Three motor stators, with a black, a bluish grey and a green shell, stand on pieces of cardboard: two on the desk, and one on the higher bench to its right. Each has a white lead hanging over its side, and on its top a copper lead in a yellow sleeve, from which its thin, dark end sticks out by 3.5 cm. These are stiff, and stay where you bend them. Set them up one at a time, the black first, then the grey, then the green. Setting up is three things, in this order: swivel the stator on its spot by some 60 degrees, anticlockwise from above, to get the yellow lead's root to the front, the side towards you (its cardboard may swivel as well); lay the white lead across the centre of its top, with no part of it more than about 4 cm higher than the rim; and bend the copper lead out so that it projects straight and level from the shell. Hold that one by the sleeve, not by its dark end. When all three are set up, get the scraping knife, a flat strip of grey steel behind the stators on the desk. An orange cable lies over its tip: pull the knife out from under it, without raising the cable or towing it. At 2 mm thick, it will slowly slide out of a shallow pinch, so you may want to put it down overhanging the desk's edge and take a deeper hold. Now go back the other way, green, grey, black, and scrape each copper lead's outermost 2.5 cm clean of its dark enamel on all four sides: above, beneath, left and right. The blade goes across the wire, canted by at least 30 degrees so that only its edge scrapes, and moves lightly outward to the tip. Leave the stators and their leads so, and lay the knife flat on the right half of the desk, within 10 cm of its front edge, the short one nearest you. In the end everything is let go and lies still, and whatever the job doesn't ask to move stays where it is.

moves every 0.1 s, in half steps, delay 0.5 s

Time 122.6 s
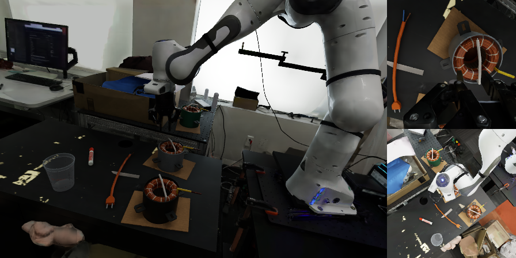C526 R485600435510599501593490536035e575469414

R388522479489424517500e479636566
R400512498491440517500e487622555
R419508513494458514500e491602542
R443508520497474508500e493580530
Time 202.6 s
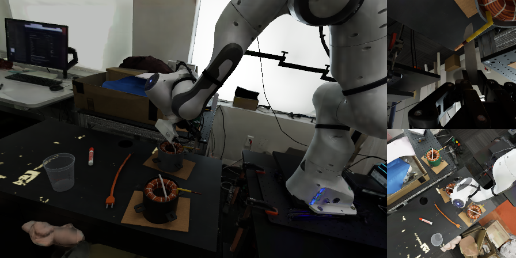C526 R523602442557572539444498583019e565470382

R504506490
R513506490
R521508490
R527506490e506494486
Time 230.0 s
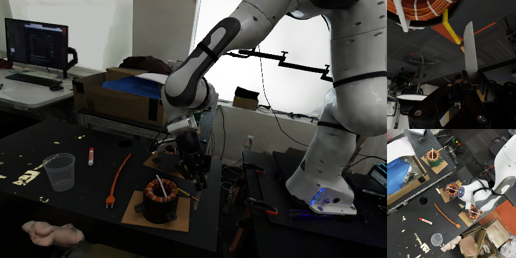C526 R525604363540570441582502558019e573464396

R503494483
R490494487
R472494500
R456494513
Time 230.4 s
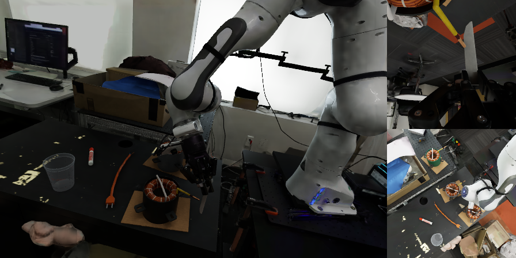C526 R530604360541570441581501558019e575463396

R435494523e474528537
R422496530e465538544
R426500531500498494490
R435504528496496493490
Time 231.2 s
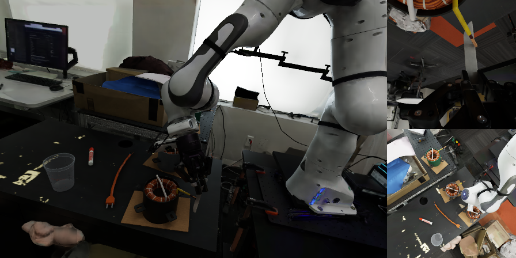C526 R523603360538573443582502558019e575463398

R503500531499496493490e496516538
R506500531500496494490e500514537
R511500523500496494490
R517500517500498494490
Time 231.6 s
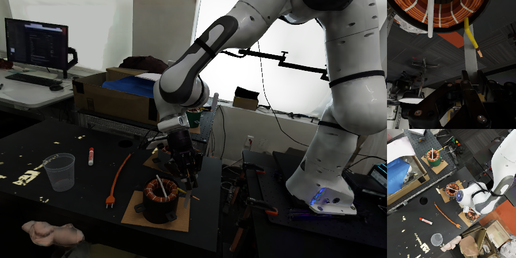C526 R517603363538572443582502558019e571466401

R524500513500498494490
R530500510501496496490
R534498509501496496490
R535496510e520492520
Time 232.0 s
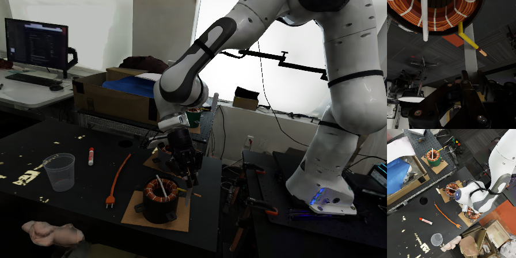C526 R518603365539571442582502558019e571467403

R535494510e523488520
R535494513
R537496514
R538496510506496500490
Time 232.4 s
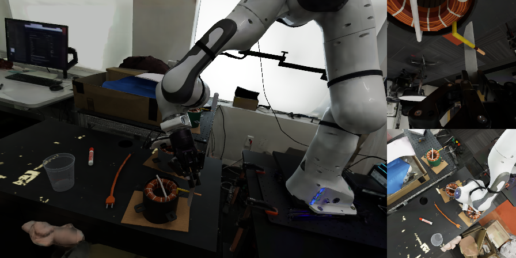C526 R520604366540570441582501557019e572467405

R542494506506496500490
R545492500504496501490
R541482501504496501490e537476503
R534472500e541472501
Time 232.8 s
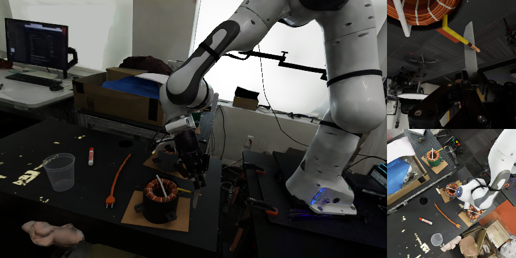C526 R524604365541569440582501557019e574466406

R527448504506496503490
R524430510510496501490
R520412511524496499490
R520396509537498494490
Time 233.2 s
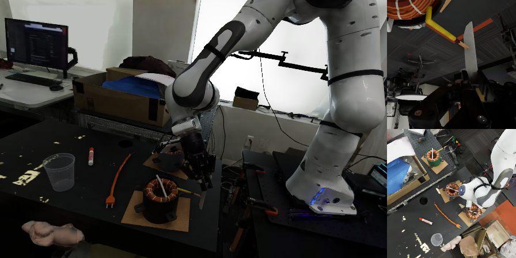C526 R530604365542570441582500558019e576464406

R517396509548498492490
R518400510557496492490
R520416514555494490490
R518428516551494492490
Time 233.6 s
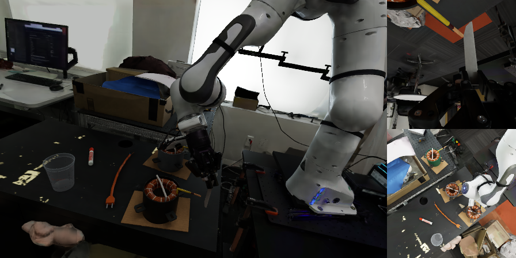C526 R533599364541571443581500558019e582460403

R516454518535496493490
R511472520523498494490
R508486520514500494490
R507494518510500493490
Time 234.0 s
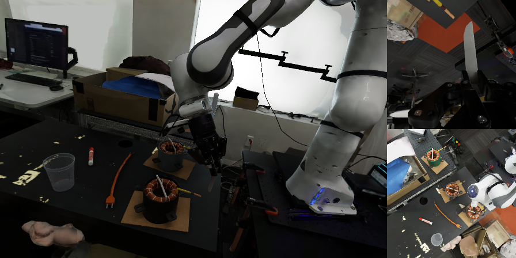C526 R533586363543580457581487557019e592453393

R506494517507500493490
R504494516506498494490
R501494513504498496490
R497494508
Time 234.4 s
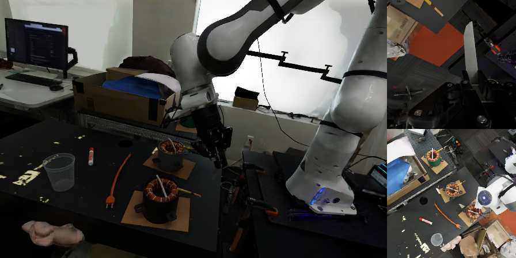C526 R534579363544585471580478555019e599449385

R494494503
R493494499
R496498496
R497500497
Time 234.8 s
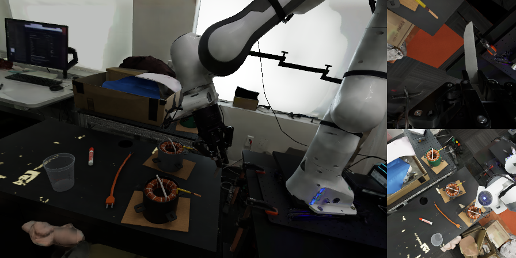C526 R536579365546585473580474555019e599449385

hold
hold
hold
hold
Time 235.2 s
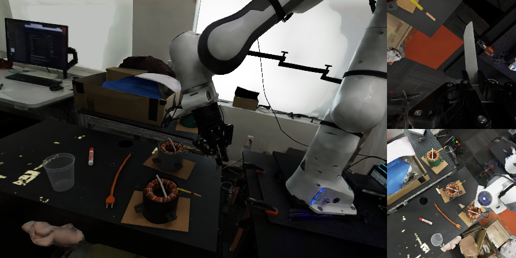C526 R535578366546585474579473554019e599449385

hold
hold
hold
hold
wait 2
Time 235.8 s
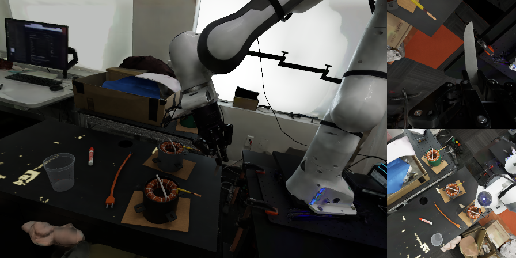C526 R535579366546585474579473555019e599449385

R504500513506502503490
R508498525510506504490
R517496551520510509490
R527494572528514514490
R537494591537518520490
R544494600542520523490
R539496585538516521490
R538502586540516523490
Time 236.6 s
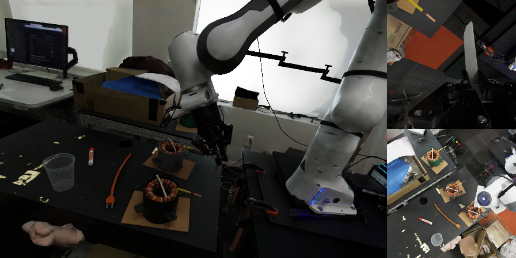C526 R535579367546585475580472553019e600449385

R537512591544518524490
R530514572534514520490
R528524576535516521490
R524534581540518523490
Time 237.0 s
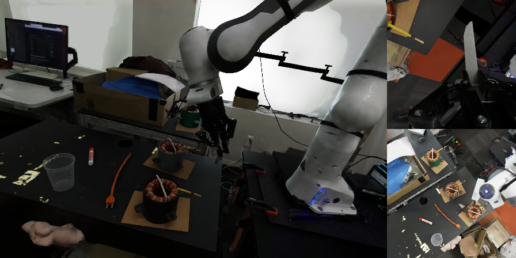C526 R538578378541590483585470543019e607448380

R520530565533514518490
R521542564535514518490e520502480
R517550568538516521490
R514542554531514517490
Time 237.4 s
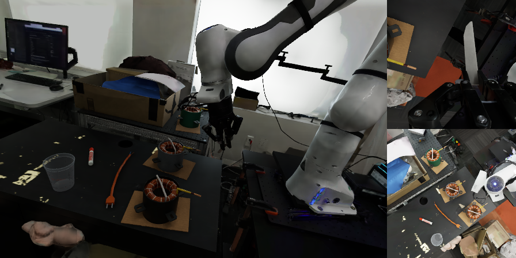C526 R541579388533594496590470531019e615447373

R513554552530514518490
R507564552531516520490
R504560544527514518490
R507572541525516517490
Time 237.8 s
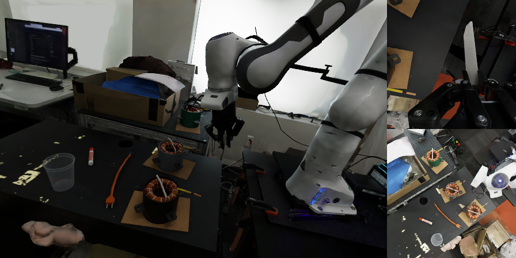C526 R543584398526596510594472520019e617447371

R503576542527518518490
R501570533523516517490
R501580527518516518490
R497586525518518521490
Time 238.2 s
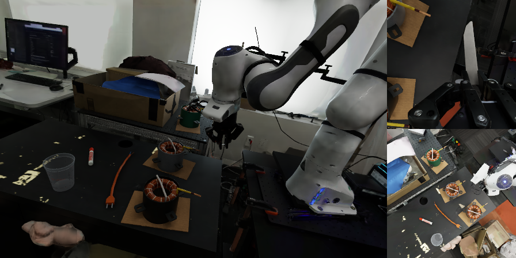C526 R544591407520595526597477509019e614447371

R493580521516518518490
R493588521516520516490
R494598523516520516490e409572650
R496592516514516511490e414572617
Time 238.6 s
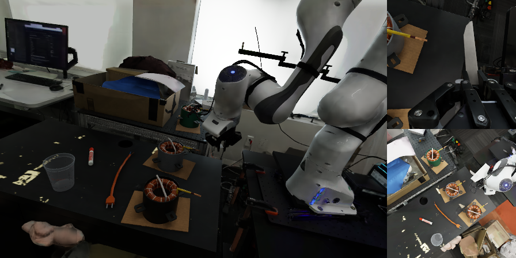C526 R546599416516589542599483499019e606448380

R501600507511514508490
R501602504511512506490
R503582500507508504490
R504582493
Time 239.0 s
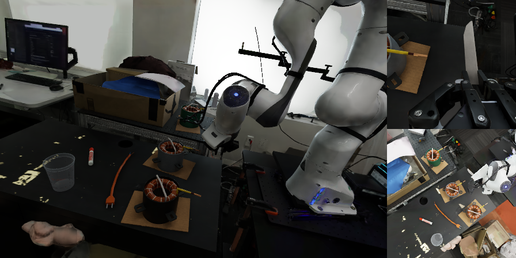C526 R545608423510584553599493491019e597452400

R507582490
R508576489
R510570487
R509560486
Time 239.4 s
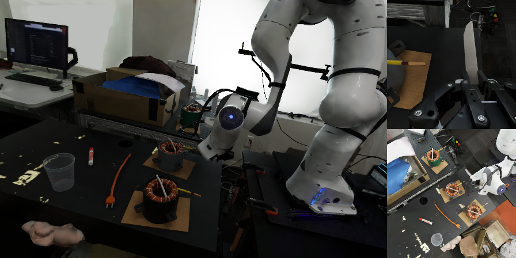C526 R544620427509580559599500484019e586462415

R510550487
R510544487
R511540489
R511534489e470524493
